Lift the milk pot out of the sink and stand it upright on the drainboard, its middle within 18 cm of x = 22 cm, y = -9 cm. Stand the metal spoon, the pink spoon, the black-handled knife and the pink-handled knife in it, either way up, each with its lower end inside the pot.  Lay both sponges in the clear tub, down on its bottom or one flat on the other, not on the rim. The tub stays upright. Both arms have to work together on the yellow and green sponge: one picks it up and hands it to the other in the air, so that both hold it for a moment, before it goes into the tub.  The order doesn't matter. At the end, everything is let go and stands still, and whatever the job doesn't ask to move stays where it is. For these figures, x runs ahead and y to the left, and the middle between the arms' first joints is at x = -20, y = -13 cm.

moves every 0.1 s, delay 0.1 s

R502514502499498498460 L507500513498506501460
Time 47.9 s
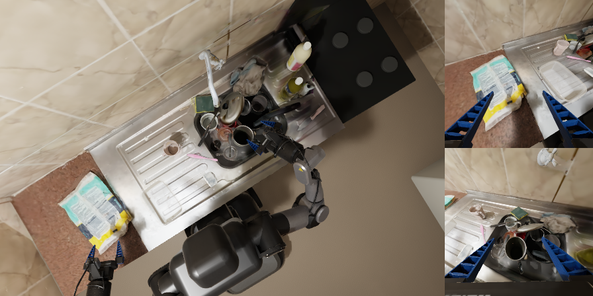C588 R537798280434559547560504580101e598790195 L373797156486559579599501516101e426787069

R504529504497497497460 L514500525497512502460
R506545507495496496460e506491498 L523499540495519503460e465472502
R507555508495495494473e507487502 L528499548494524504474e454460507
R510563506492495492485 L533503551492527504486
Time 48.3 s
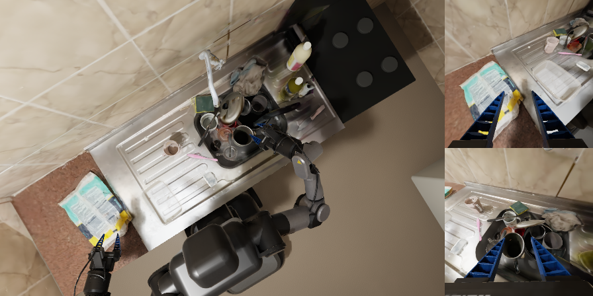C588 R539811283435564541556503583050e598789196 L380796168500563578600506495051e415780071

R509562507493494493495 L532501555492528504500
R506548507495495495500 L535500555494527505500
R504538505496497496500e498496513 L537502552495526505500
R502519504498498498500e502493508 L543505545497524504500e467445545
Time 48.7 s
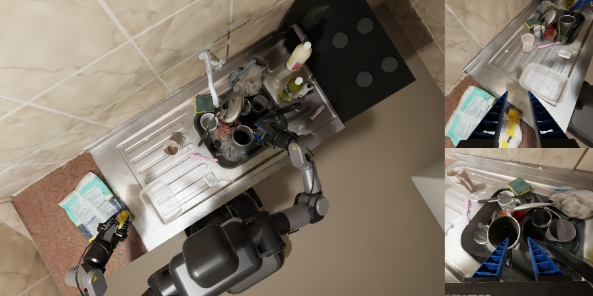C588 R542834285439573531550505587040e597789200 L394797191525571566589509456042e393762085

R501506500 L546507539500522505500
L543509527501517504500
L530507515501511503500
L537508519503513503500e486527528
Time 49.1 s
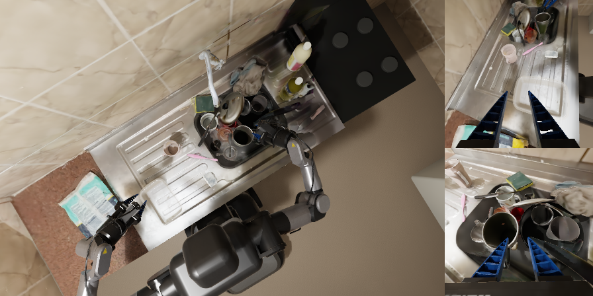C588 R543837286439574529549506587040e598787202 L412800205538573557573514433042e383744103

L551510529505517504500e481557545
L561510533506520505500
Re503494500 L554515534502521507500
Re504494500 L548522535498521510500
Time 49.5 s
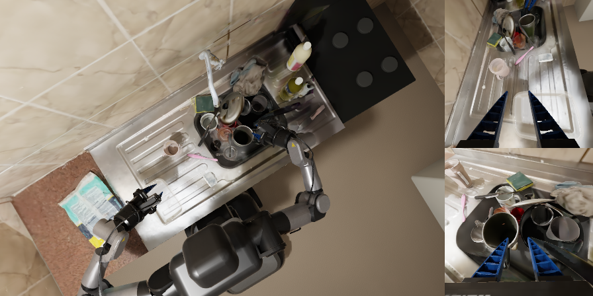C588 R542836286439574529549506587040e598787202 L431806217545574550554522419042e379759122

R502502499 L541529540495521513500
L536535541492521516500
L533537542491521518500
L532538542491521518500
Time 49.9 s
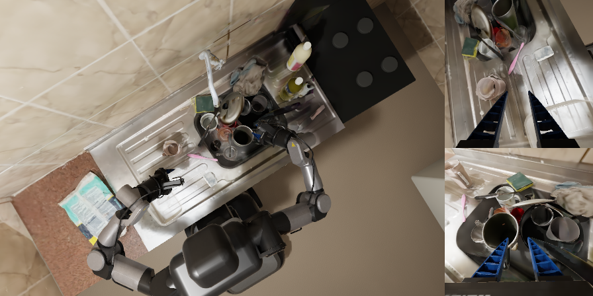C588 R542837286439574529549506587040e598786202 L446820233541587529521522405042e388768158

L529537539491520518500
L527535537491518517500e573484562
L521528531493514514500e569483546
L515521525495511512500
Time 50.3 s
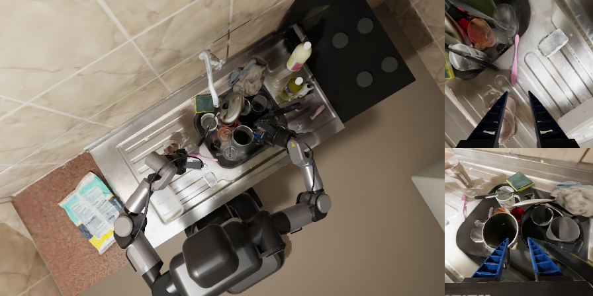C588 R542837286439574529549506587040e599786202 L457834247526596509492511401042e410766184

L507511512497506506500
L504502503
L498500501
hold
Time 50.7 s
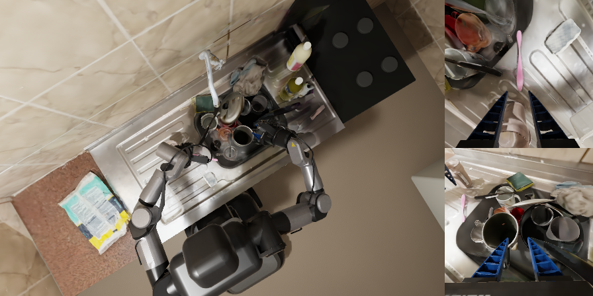C588 R542837286439574529549506587040e599786202 L461839253517599502481506402042e427764192

hold
hold
R495506502 L500508499
R490512505 L500516499
R485517507 L499524498501500500500
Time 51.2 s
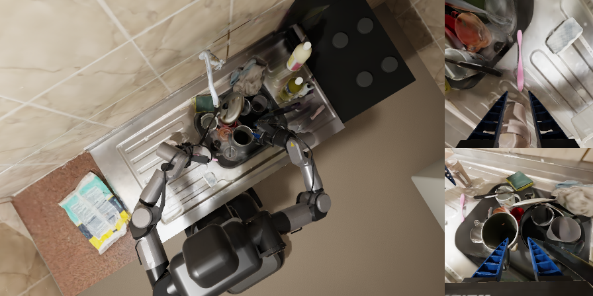C588 R542838286439574529549506587040e598786202 L461840254517599503481506402042e427764192

R481520509 L499528498e497508498
R481520508 L500527497e499506499
R482518508 L498522498501500501500
R487512506 L501515499
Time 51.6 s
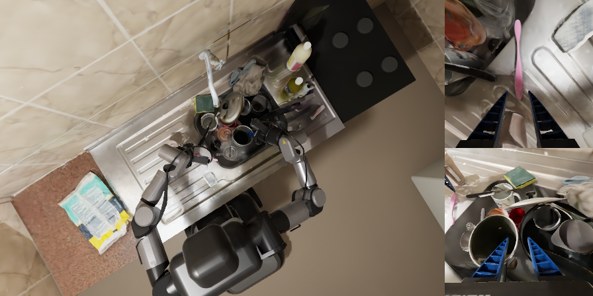C588 R535847289439574529549506587040e594790206 L461851253517599504481508402042e427768192

R490508505 L500512498
R495503503501500500460 L500506499500499500460
R497501501501500500460 L500503499499500500460
R498499501500500500475 L499501500500500500473
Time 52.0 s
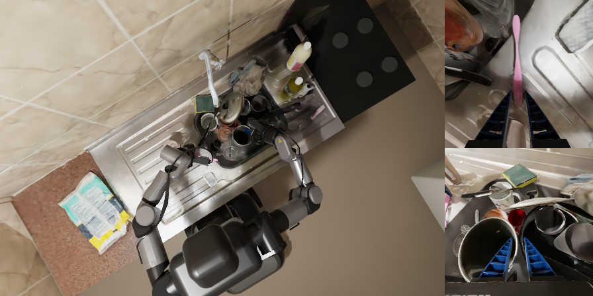C588 R532850291439574529549506587025e592792208 L461855253517598505481508402027e427770192

R499500500500500500493 L499501500500499500482
R500500500500500500493 L499501499500499500482
R500500500500500500493 L499501499500500500482
R500493500 L499495500
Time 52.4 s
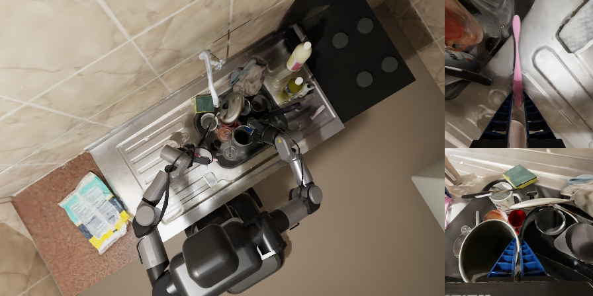C588 R532850291439574529549506587007e592792208 L461855253517598505481508402019e427770192

R500485500 L499488500
R500469501 L501477501
R499456501 L502469502e494477502
R499447502 L501469502e495475502
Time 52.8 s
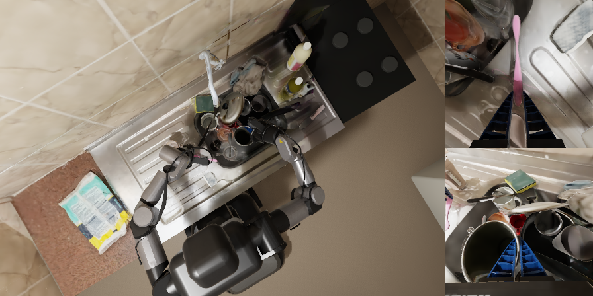C588 R532842290439574528549507587007e594789209 L461849252517598504481507402019e426767192

R500445501 L498472502
R500453502 L499484501
R499462502 L501494502
R499479500 L501498501
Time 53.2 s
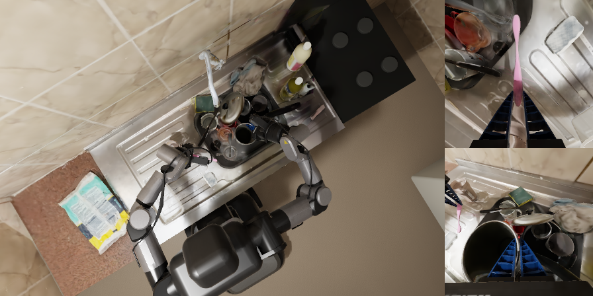C588 R532822291440574529549507587007e597781211 L461841253516599505481508402019e424760192

R499491500 L502498500
R499498499 L502498500
R499498500 L502498501
R499498500 L501498501
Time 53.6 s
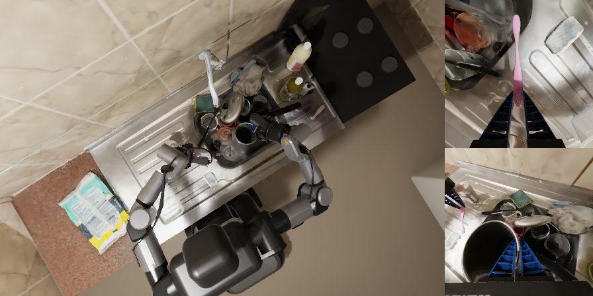C588 R532819291440574529549506587007e598779212 L461840253516599505481508402019e424760192

R499498500
R499498500
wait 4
L493490497502508499490
L486479494504516499490
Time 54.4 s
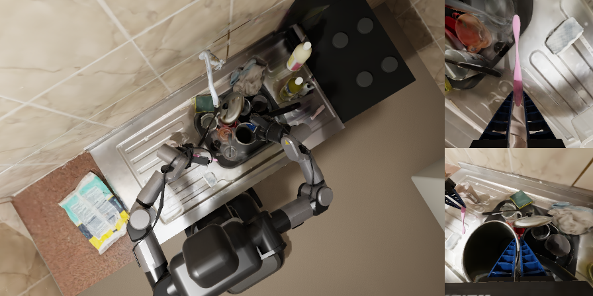C588 R532819291439574529549506587007e598779212 L461840253517598505481508402019e424760192

R493498487496498497494 L476468492507524500490
R485497474491495494494e505474510 L474460490509531500490
R476496461487491491494e503462518 L470456489511533499490
R473497453485490488494 L470455489512534499490e464474472
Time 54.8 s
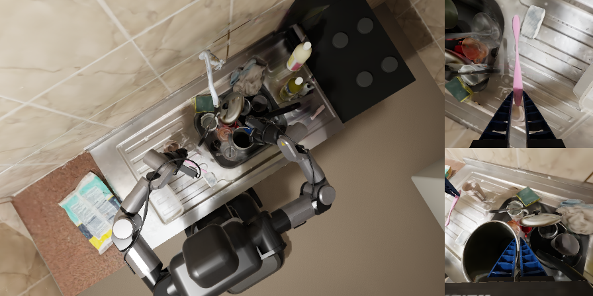C588 R527817283442579519546512588007e598772215 L451825249520598508442519421019e410753185

R462495455490491490494 L471463488514532499490e463479466
R454495461494493491494 L472470489517529499490
R445498469501494493494e479466531 L476482487521525497490
R439498478507495496494e472485533 L478490487523522495490
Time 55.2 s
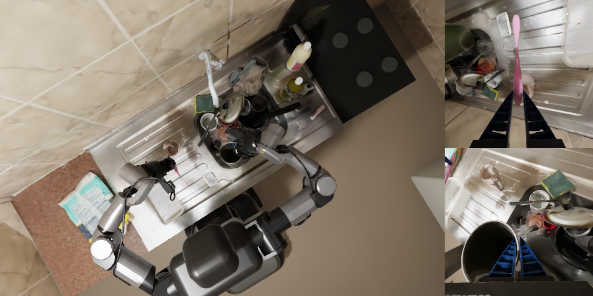C588 R510816265453588502540519590007e593760226 L440810244528594520413534463019e394746170

R437498481509496499494 L479496485523521494490
R429496481510495503494 L480496486524520494490
R428495478509494507494 L480495485525517496490
R429496476507493510494 L480493486526514497490
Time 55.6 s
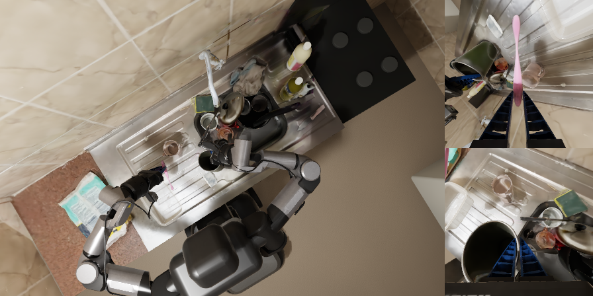C588 R485816258453588511537508592007e579764238 L432806239545579541411545509019e381752147

R434498476505493511494 L482490487527510501490
R437500475504493512494e462523510 L482487488527505503490
R449506480503494510494e471521504 L485484489527503505490
R462513484503496507494 L485485489526500505490e504510454
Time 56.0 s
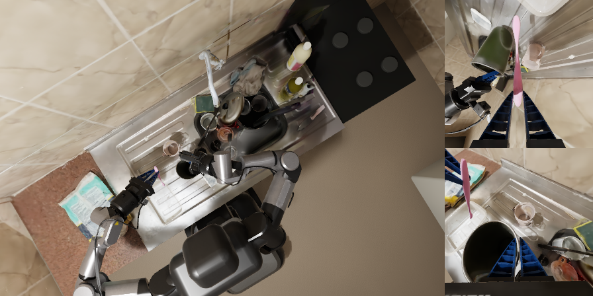C588 R458816249439578513528506596007e564775243 L426799235551558564414531540019e378755125

R478518491501498504494 L489488490521500504490e505514464
R490522493 L490492492516499503490
R497518500 L494497496508499501490
R499512499 L498502498
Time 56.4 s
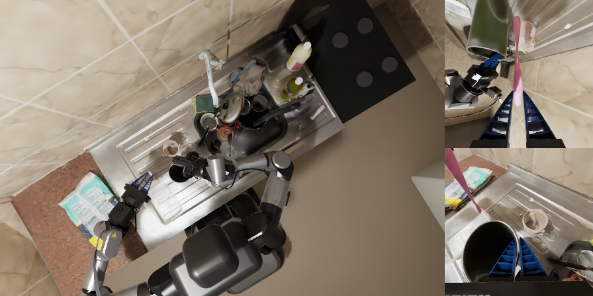C588 R450823245435575512525506597007e559782243 L422793232548540578413512547019e380759112

R499506500501500501528
R501506500501500500528
R501504498500500500519
R500501499
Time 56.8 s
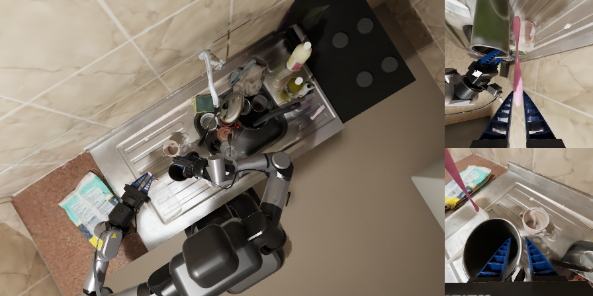C588 R450825245434574513525506597031e559783242 L422793232548540578413513547019e380760111

hold
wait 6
R503489501500499499500 L511491498499506500490
R507477501501499499500 L521481496498512500490
R513470510508495497514 L531465501497514498490
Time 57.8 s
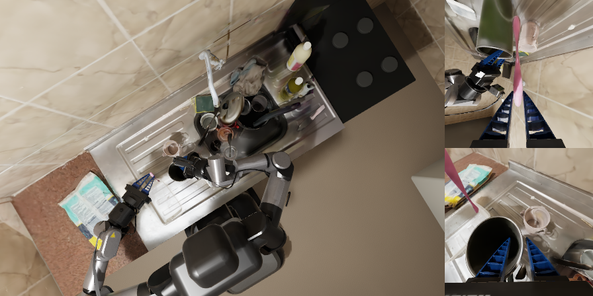C588 R451823245435575512525506597033e560781242 L425792231553541574416514552019e379760113

R519474515512491494514 L537459505495515497490
R526486525519488491507 L541465514498512497490
R532496531524484489500 L542475521500507496490
R536505528524482486500 L537500518503504497490e503520530
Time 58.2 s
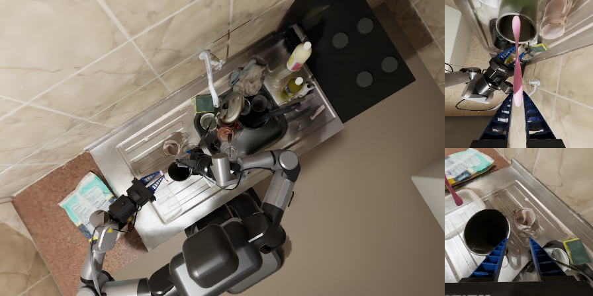C588 R460815252440578519508482598046e564771244 L440779235567542562427521565019e378761125

R537508524523481484500 L529518516506501499490e505529519
R536508515521479481500 L518540506503500498490
R536505509519478480500 L509552499502500499490
R534502503517477479500 L503558496
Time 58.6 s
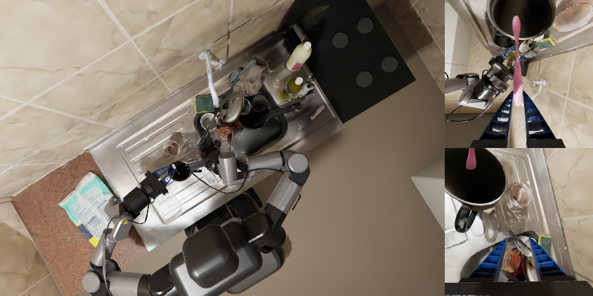C588 R476819261454584530469454583046e572763243 L449788240568536564428517567019e380771132

R535503501516477478500 L502556494
R534505502513476478500 L501548494
R535508506510477477500 L501541495e514531492
R536512512506477477500 L500527497e512524495
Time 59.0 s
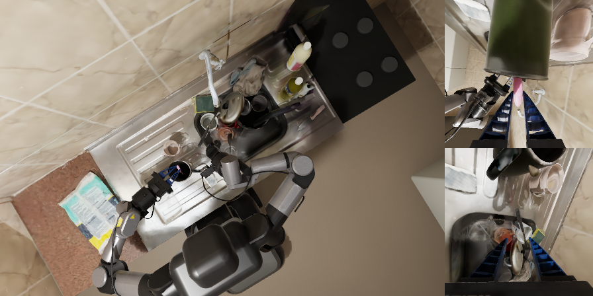C588 R491821262471589535428456553046e575756242 L450809238568536564428517567019e384783129

R536515516503476477500e505485497 L500516498
R537516520501478477500e501488499 L499506500500500500517
R534516520500479478500 L500502500499500500517
R527513516500484483500 L501500500500500500513
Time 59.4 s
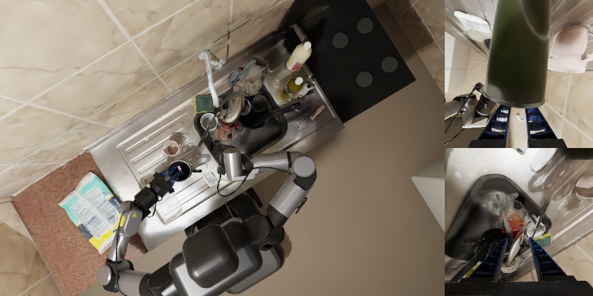C588 R506828269491594532403485519046e576752241 L450816238568536564428518567027e387789128

R521510511500488487500
R510505506500494493500 L494493492499501500500
R502501503 L487486485497501500500
R499498502e498489501 L488482482492500501534
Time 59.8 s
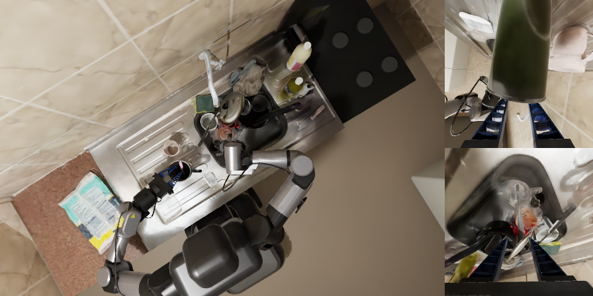C588 R513832272502595531400501505046e575752242 L448814236569537563429519567034e386787127

R500498502e498487501 L494482480486500501534e487470496
R500497503 L506483483480502503521e487466514
L515485487475502504500
L522487488473502506500
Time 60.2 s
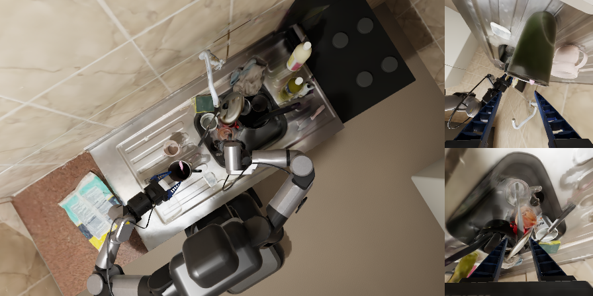C588 R513831273502595531400500504046e575750242 L447809228569550553428533561068e381777126

L523490488472501507500
L524492488474497508500
Re498489500 L525494486474494510500
Re498489500 L525499484476491514500e516475549
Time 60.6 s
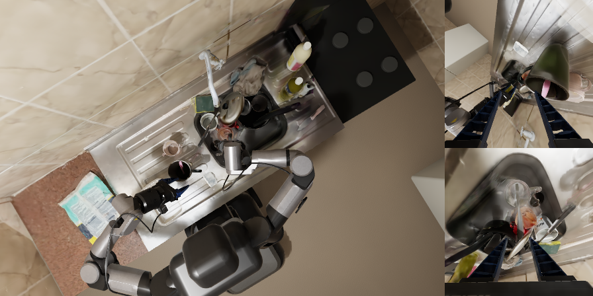C588 R513832273502595531400500504046e574749242 L456805222563573528424551540068e381763145

R501498501 L524502484478488517500e522472549
L526512487482485517500
R501501499 L526521493484482517500
L528535499487479517500
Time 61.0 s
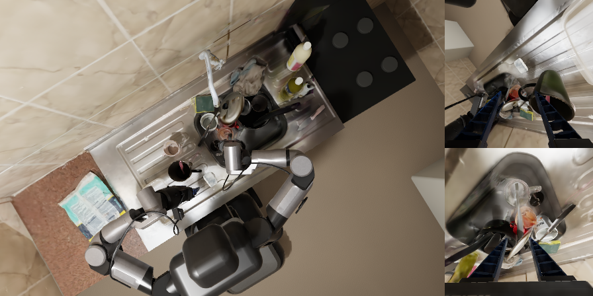C588 R513831273502595531400500505046e574747242 L468809216539592508408539500068e392752168

L529544508490475518500e555484550
L529548509492476518500e562488546
Re498492500 L525548512494476518500
Re498491500 L521540509495480514500
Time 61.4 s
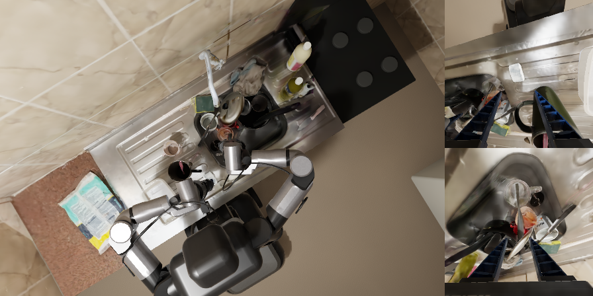C588 R513832272502595531400500505046e574746242 L480827219513599503409513460068e413748187

Re499496500 L510520504498492507500e529504512
Re500499500 L501504502e506503502
R501502499e500498500 L498499501e498508500
Re500498500 Le497512500
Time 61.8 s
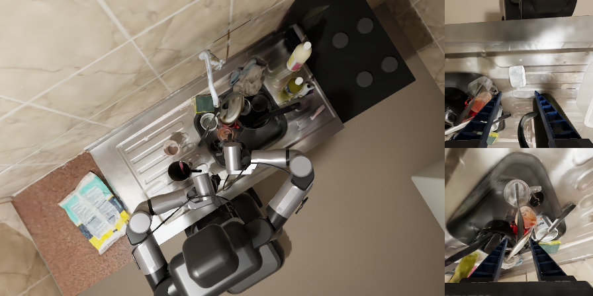C588 R513831273502595531400500505046e573745242 L484834221503600501414503449068e426751193

Re500498500 Le498512500
L508512502498493503500
L507512503498493504500
L502505500
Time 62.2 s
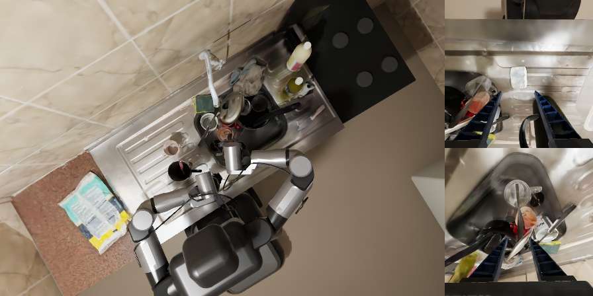C588 R513831273502595531400500505046e573744242 L486837221501600500416501445068e428755193

L498500501
hold
hold
hold
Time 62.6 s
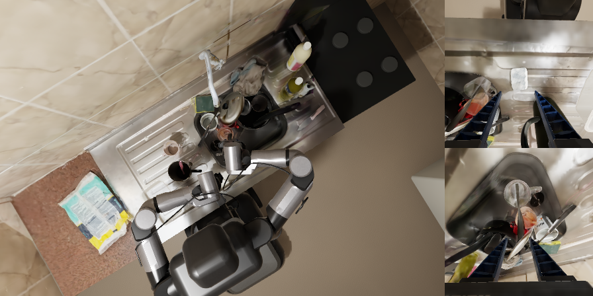C588 R513832273502595531400500505046e573744242 L486838221500600499417500445068e430755194

hold
hold
hold
hold
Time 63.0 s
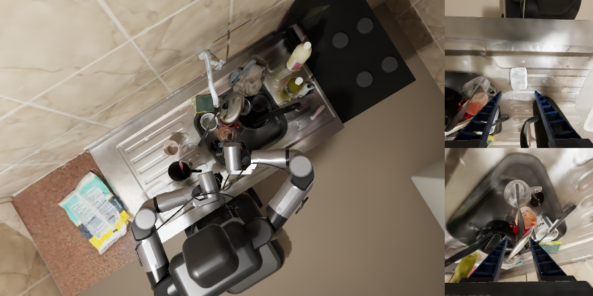C588 R513832273502595531400500505046e573745242 L486838221500600500417500444068e429756194

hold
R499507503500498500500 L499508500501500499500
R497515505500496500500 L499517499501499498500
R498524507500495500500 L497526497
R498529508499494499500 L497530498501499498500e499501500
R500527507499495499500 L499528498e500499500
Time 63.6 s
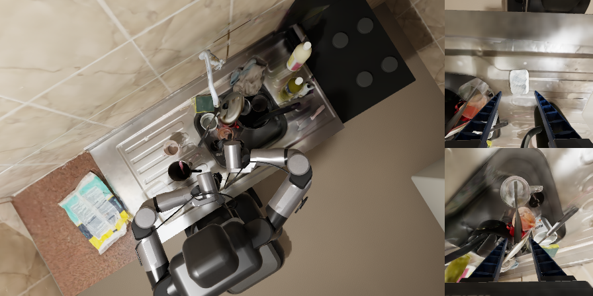C588 R511836275499595532400499499046e573747243 L486843221502600501417502444068e428759193

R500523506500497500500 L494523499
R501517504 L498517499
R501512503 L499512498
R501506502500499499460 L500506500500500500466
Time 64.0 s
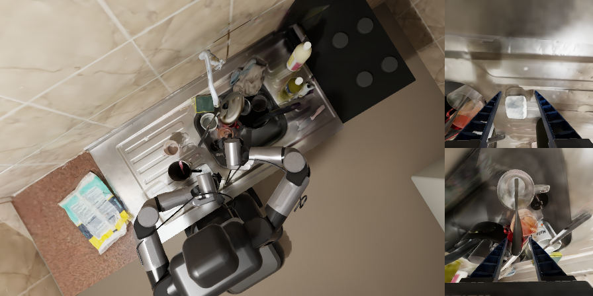C588 R511846277498595531400500494046e571751244 L485854221503600502418504443068e429761193

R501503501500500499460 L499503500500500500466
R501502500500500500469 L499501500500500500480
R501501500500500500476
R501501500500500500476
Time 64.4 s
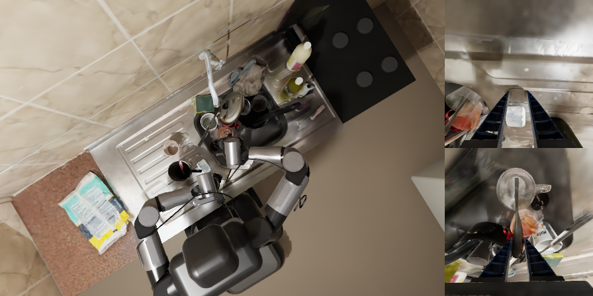C588 R511847278498595531400500494024e571751244 L486854221504600502418504443036e429762193

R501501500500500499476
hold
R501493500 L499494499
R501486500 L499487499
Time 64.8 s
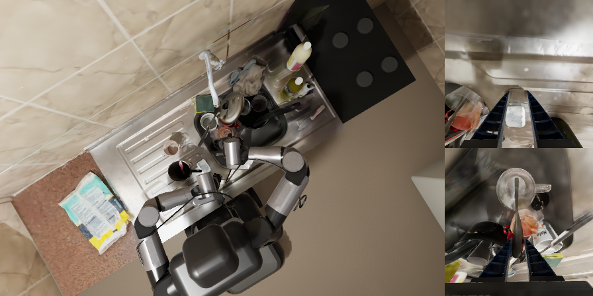C588 R511846277499595531400501494024e571751244 L485854221503600502418504443036e429761193

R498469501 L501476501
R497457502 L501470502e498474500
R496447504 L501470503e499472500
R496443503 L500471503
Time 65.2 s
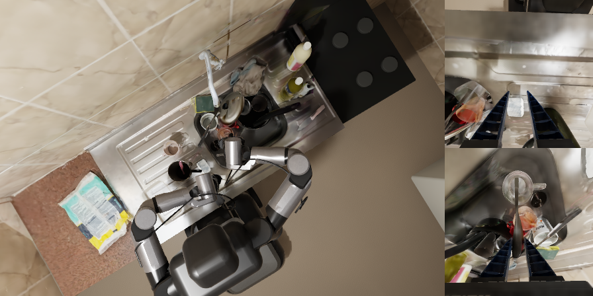C588 R512837277500596530400501494024e572747243 L485847220504600501418504443036e428756193

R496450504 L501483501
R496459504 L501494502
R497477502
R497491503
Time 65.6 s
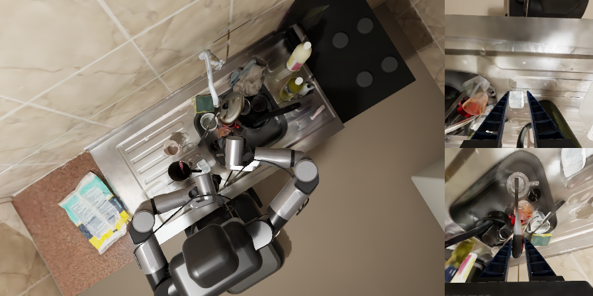C588 R511818277499595530400501494024e575739241 L485840221504600502418504443036e428751193

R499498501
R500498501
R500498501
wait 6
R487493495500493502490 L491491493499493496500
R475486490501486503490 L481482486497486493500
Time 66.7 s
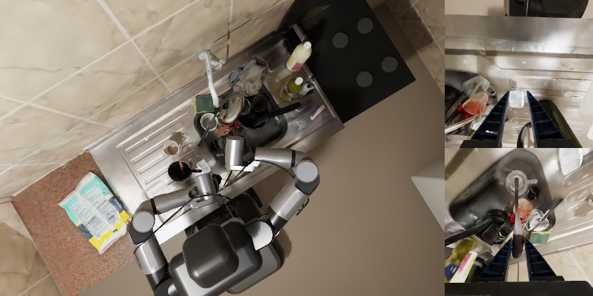C588 R510815277498595531400500492024e575738240 L484839220505600502419505441036e425750192

R461478484502479504490 L470473478495478490500
R452473479501474505490 L465467473494473488500
R448467476502470506490 L458463474495469487500
R448465475502468505490 L454462475495467486500
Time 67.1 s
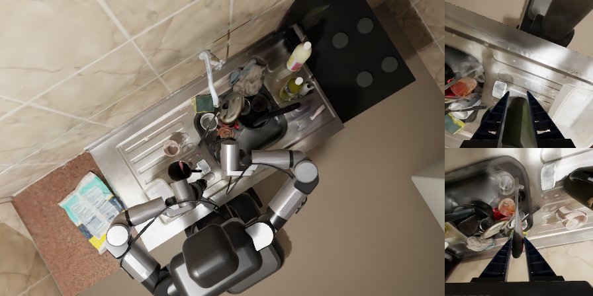C588 R494806270482594529409495460024e572736241 L472826211519598499445510417036e405745179

R451462472502466505490 L449463481497467487500
R454459471502465505490 L446465486499466489500
R458457470502465504490 L443469491499465490500
R460456469502465504490 L440472494499466490500
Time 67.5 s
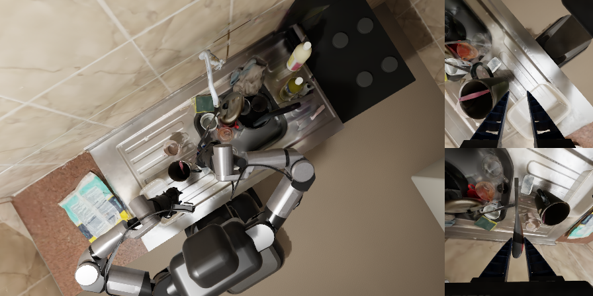C588 R475790258465592516442492419024e565734244 L450811204535593510494513401036e384739150

R460461469501466506490 L437480495499467489500
R459467469500467508490 L435487496499468489500e497500436
R460477470499469511490 L436495495498472489500e501503449
R459484471498470513490e479508507 L439501494498475488500
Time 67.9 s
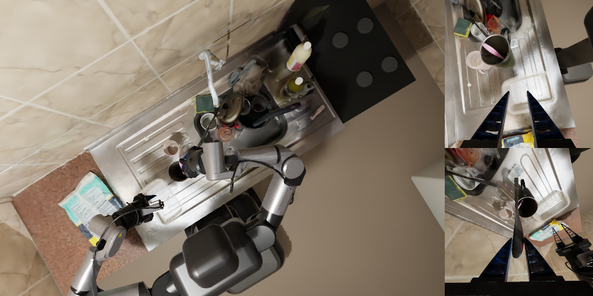C588 R458775244452588496491491401024e555734247 L424802202542587527541509409036e380736123

R464497474497473513490e481514507 L450503495498479490500
R467505476496476513490 L459504495498483492500
R478521482496483509490 L479503497499491496500
R486533487497489506490 L494504498499497499500
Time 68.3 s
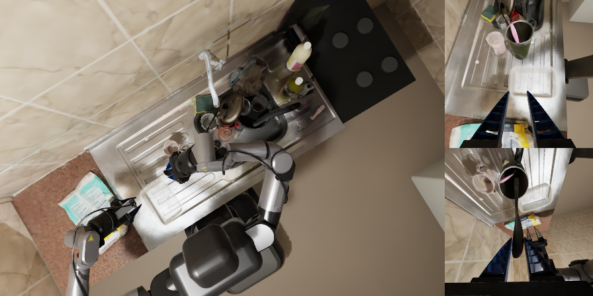C588 R443773234442577473532491406024e548740249 L405802201544582537564501423036e382736112

R496547493498495502490 L501502499
R503558495 L501502499
R506561497 L500503499
R507559497e508536499 L500503499
